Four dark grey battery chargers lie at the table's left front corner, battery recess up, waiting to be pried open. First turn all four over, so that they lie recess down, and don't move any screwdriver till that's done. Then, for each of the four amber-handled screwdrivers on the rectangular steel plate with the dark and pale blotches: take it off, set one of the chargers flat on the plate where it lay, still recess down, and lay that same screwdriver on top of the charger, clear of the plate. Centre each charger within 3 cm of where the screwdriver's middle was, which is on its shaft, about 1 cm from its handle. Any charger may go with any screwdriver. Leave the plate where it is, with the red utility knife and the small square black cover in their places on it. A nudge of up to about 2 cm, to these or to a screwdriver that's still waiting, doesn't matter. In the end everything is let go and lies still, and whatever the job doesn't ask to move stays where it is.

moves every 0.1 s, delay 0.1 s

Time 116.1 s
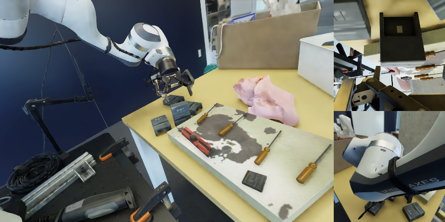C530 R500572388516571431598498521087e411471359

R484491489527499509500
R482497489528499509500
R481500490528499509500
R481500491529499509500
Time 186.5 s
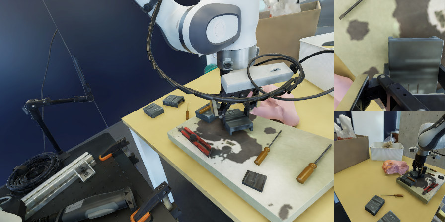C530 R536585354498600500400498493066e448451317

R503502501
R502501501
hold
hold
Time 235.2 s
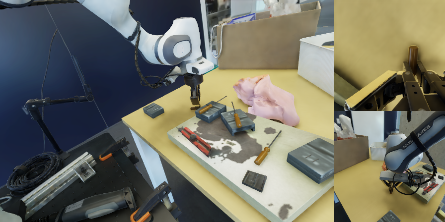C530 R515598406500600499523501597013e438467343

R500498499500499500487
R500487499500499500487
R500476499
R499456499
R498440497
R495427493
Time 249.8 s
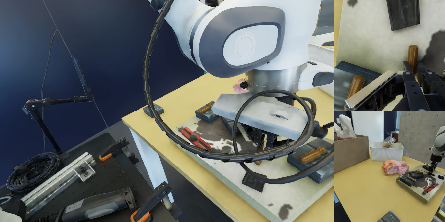C530 R541586321501600500435500576013e449447304

R495453502
R486456512499494502490
R478463521498490502490
R472476529498486502490
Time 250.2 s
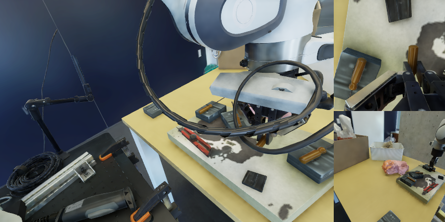C530 R540574325501600502432499574013e445442304

R469486534498484501490
R468493534498483501490
R469496533497482501490
R472497532497482500490
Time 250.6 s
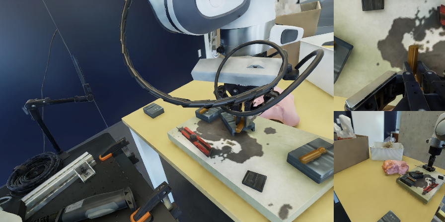C530 R532572336500600502422499563013e440438305

R474497532498482499490
R475496532498482499490
R476496533499483498490
R477496533499483498490
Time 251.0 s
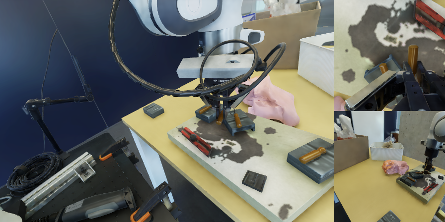C530 R522572349498600501411498546013e437436308

R478496534499483498490
R479497534499482497490
R479497534499482497490
R479497534499482497490
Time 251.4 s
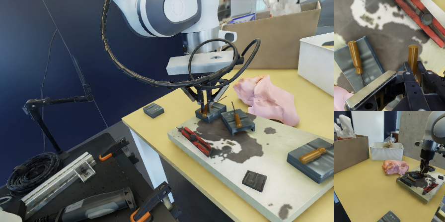C530 R514572361498600501405498530013e435436311

R479497534499483497490
R480497535499483497490
R481497535499483497490
R481497535499483498490
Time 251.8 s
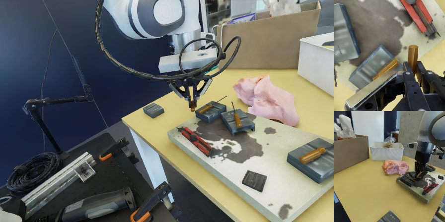C530 R507572371498600500401498515013e433435314

R481498536499483498490
R482501536499483498490
R483503537499483498490
R486512535499484498490
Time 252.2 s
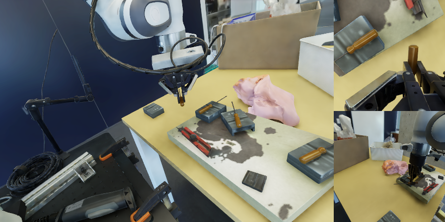C530 R497571384498600500400498495013e431436317

R489520534499485498490
R497534524500489498490
R505544516500494498490
R511537509500497498490
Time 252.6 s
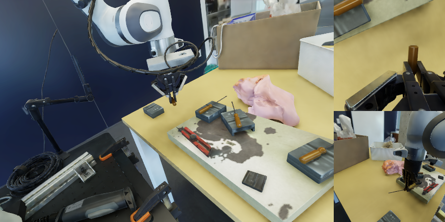C530 R491577391498600500402498483013e432438321

R514536506
R516532506
R515529506
R515522506
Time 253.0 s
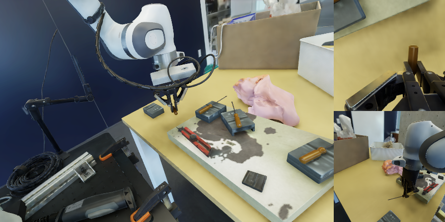C530 R491587391498600500402498482013e436443324

R514521505
R513518505
R513517505
R513517505
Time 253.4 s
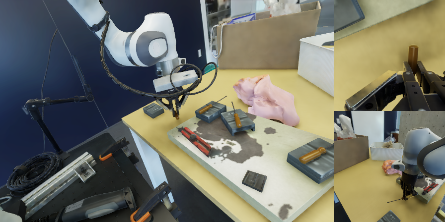C530 R491591391498600500402498481013e438446325

R513515505
R512515505
R512515505
R512515505
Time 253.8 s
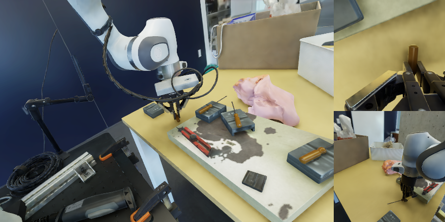C530 R491594391498600500402498481013e439448326

R512512505
R512509505
R512507505
R512505505
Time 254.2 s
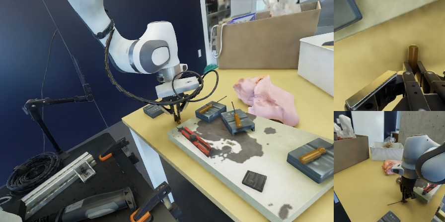C530 R492596391498600500402498481013e440450327

R509505504
R506504503
R502503501
hold
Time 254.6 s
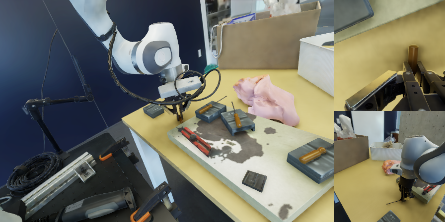C530 R494597392500600500402500481013e440451328

hold
hold
R499498499
R499498499
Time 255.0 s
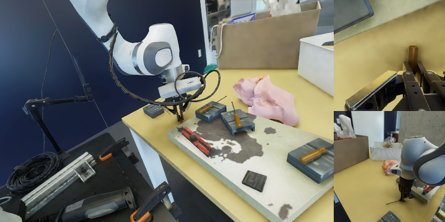C530 R494598392500600500402500481013e441451328

R499498499
R499498499
R499498499
R499498499
R499498499
R499498499500500500540
R499498499500500500540
R499497499500500500540
R499496499500500500540
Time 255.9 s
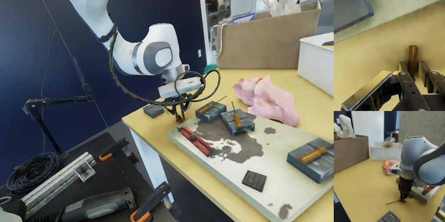C530 R494597392500600500402500481028e441451328

R496486501500499500540
R493477503500498501540
R482474511499494501536
R471475517499490502526
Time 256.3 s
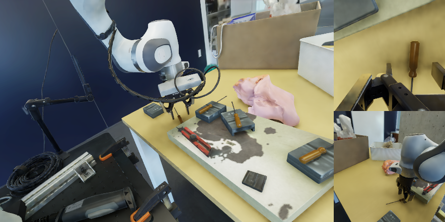C530 R495593394502600501402502481069e439449328

R462481522498487502518
R458488524498485502508
R458494524498484502500
R459497524498484502500
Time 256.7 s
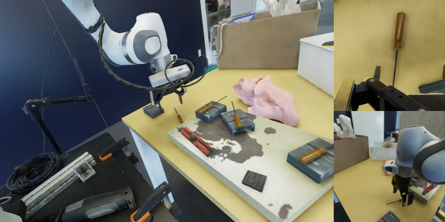C530 R484588404502600502405502469086e435446329

R461499523498483502500
R465499522497484502500
R474500515497487502500
R479501513498489502500
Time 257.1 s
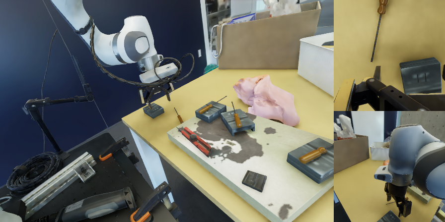C530 R474588411502600502409502458086e432446332

R484502512498490502500
R486502511498491502500
R487503511498492502500
R489504510498493502500
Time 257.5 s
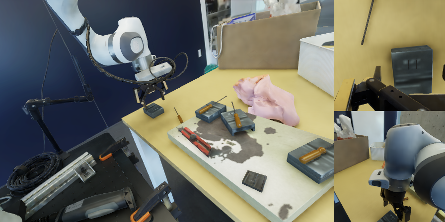C530 R468587415502600502413502450086e430446333

R492506509498493502500
R494508508498494502500
R495510507498494502500
R495512507498495502500
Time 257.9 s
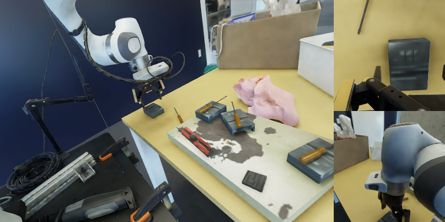C530 R465587417502600502415502447086e429446334

R495512508498495502500
R496511507498496502500
R498509506498496502500
R500507505498497502500
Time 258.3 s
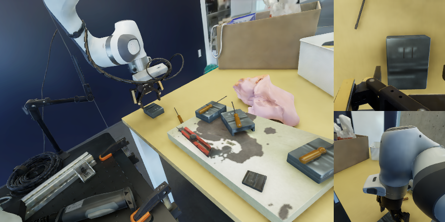C530 R464589418502600501416502445086e429447335

R501506504498497502500
R501506503498497502500
R500506502498497502500
R500506503
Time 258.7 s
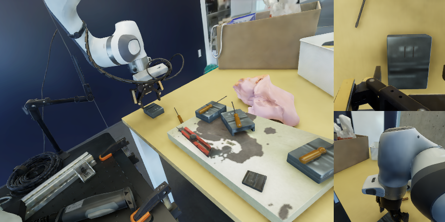C530 R464589418501600500417501444086e430448336

R500504502
R500502502
hold
hold
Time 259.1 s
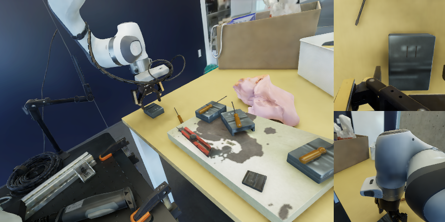C530 R464591419500600499418500443086e431450337

R500499499
R500499498
R499499498
R499499498
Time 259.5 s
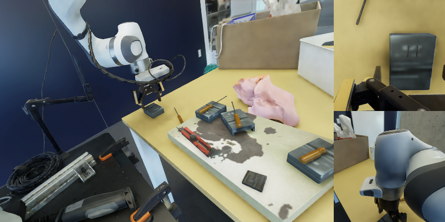C530 R464591419500600500418500443086e431450337

R498499498
R498499499
R498499498
R499499498
R499499498
R499499498
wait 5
R500503500
R500507500
R501511500
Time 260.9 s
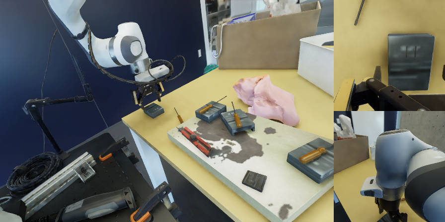C530 R464591419500600499418499443086e431450336

R502513501
R503513502
R503515503
R504517504
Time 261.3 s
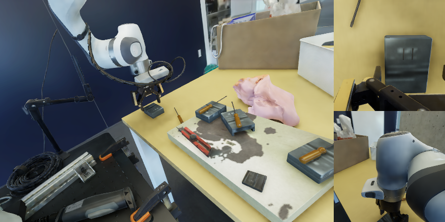C530 R463592418499600498418498443086e431450337

R504518505
R505516506
R505513507
R506511508
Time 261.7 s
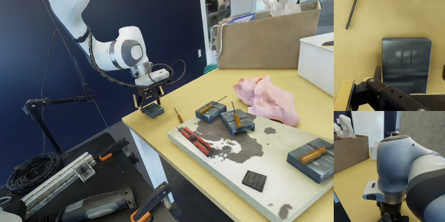C530 R463594417498600498418497443086e432451337

R506509508
R506509508
R506509508
R505508507
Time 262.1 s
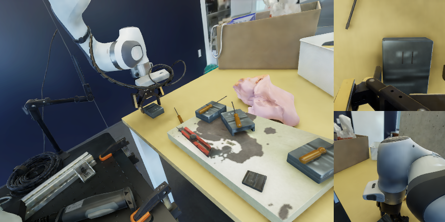C530 R463595417499600499418498443086e432451337

R504507506
R503504505
R501501503
R501499502
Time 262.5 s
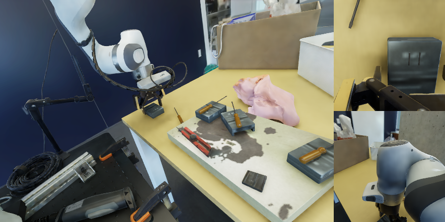C530 R464597419500600500418500443086e432453338

hold
hold
R500499498
R499499497
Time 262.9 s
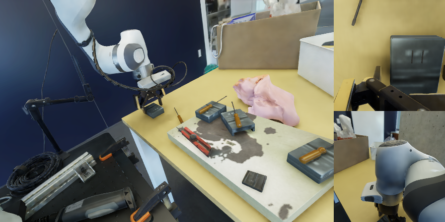C530 R464597419500600500418500443086e432454339

R499499498
R499499498
R498499498
R498499498
R498499498
R498500498500501500460
R498500498500500500460
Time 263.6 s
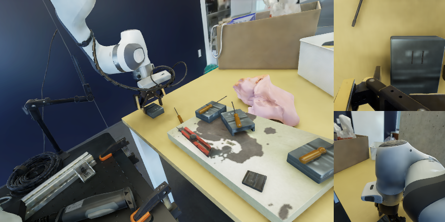C530 R464597419500600500418500443084e432454339

R499499498500500500460
R499499499500500500460
R499498499500500500460
R500498499500500500460
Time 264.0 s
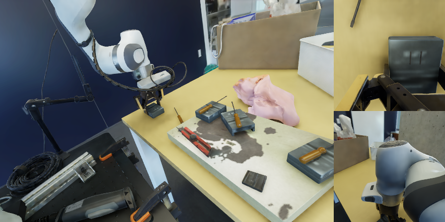C530 R464597419500600500418500443066e432453339

R500486499500500500460
R500475499
R499456499
R498440498
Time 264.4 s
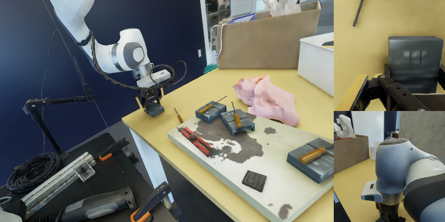C530 R465594420501600500418501443066e431451337

R502431491
R506429483499502502490
R515447471500502503490
R522465463500502503490
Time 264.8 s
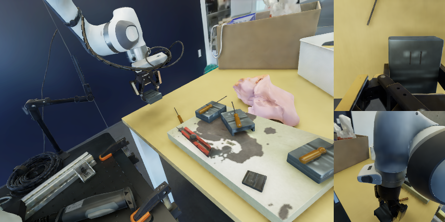C530 R468575418503600500416502445066e428442331

R525482460500501503490
R526492460500501503490
R526496462500501504490
R525496465501501503490
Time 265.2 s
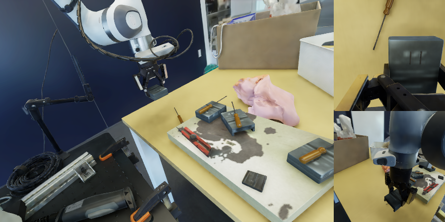C530 R476571408502600499415501448066e427437324

R527495466501501503490
R529495466
R529494468502501502490
R529494468
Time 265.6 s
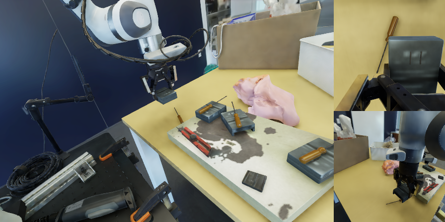C530 R486572395501600498413500451066e430436319

R530495468503501501490
R529495469503501501490
R530495469503501501490
R531495469503501501490
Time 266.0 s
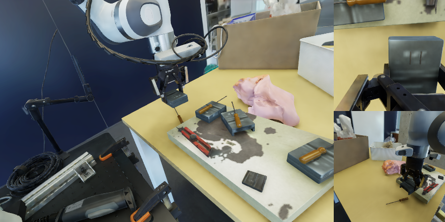C530 R495571384500600497411499454066e432435315

R531495471503501501490
R531495470503501501490
R532496470503501500490
R532495471503501500490
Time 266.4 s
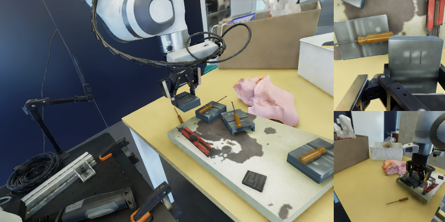C530 R504571373500600497410499457066e434435312

R533495472503501500490
R535495472504501501490
R535496474504501501490
R537496473504501501490
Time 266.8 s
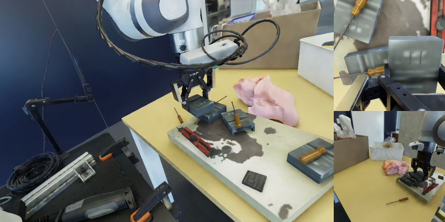C530 R513571362500600497408499460066e436435308

R537498473503501501490
R536499474
R537501474503500502490
R537502474503501502490
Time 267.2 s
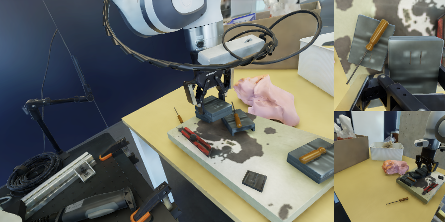C530 R522569351502600498407501463066e438436305

R537503474502501502490
R538504473502501503490
R538504473502501503490
R538505474503500503490
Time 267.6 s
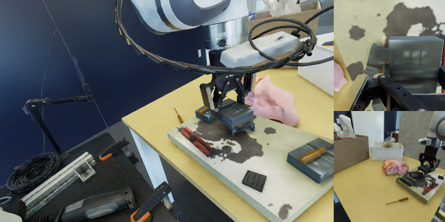C530 R532569341502600498406501466066e441438302

R538508474503500502490
R538511473503501502490
R534513478503500503490
R527521485503500503490
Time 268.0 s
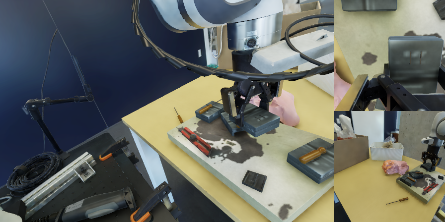C530 R540570332502600498405501469066e445441299

R521526493503499503490
R516528498502498503490
R513522502503498502490
R512520504503498501490
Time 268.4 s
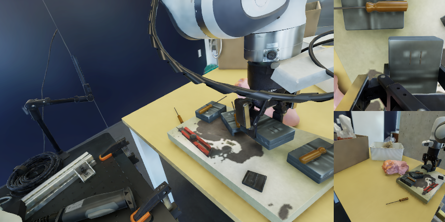C530 R544577327500600498405499470066e450445298

R511517504503498500490
R511516504503498500490
R511515504503498500490
R512515504503498499490
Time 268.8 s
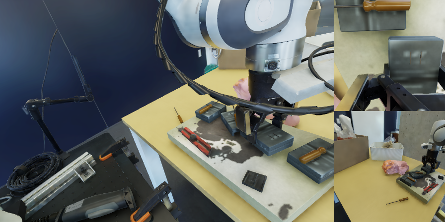C530 R543581327499600498405498470066e452448299

R512514504503498499490
R512515504503498499490
R511514503503498499490
R511511503502498499490
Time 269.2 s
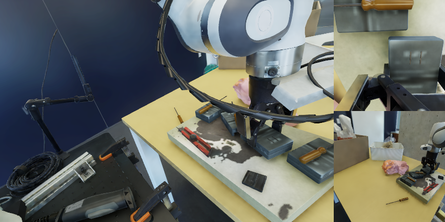C530 R544583328499600498405498470066e453449299

R511509503502498499490
R511506504502498499490
R511505504502498499490
R511505504502498499490
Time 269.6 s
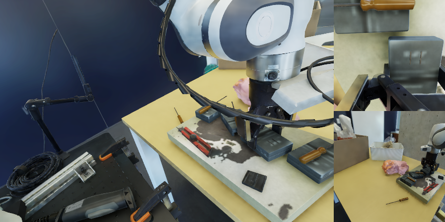C530 R544584328499600498404498470066e454450299

R511505504502498499490
R509505503502498499490
R506505503
R503503502
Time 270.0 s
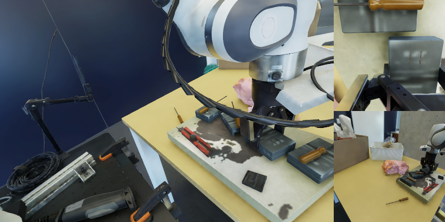C530 R546585328500600499405500469066e454451299

hold
hold
R499498500
R499498499
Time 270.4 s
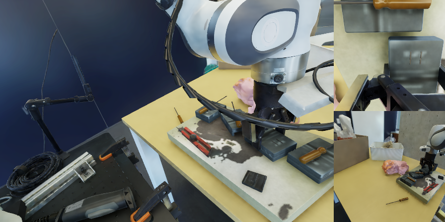C530 R547586329500600500405500469066e455453299

R498498499
R498498499
R498498499
R498498499
R498498499
R498498499
R498498499500500501521
R498498499500500501521
R498497499500500500521
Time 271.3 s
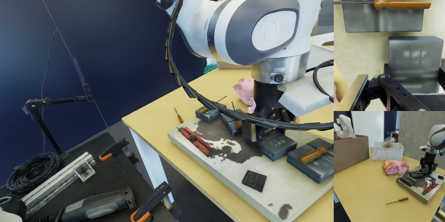C530 R547586329500600500405500469073e455452299

R498497499500500501514
R497486499500500501505
R496477500
R488471508
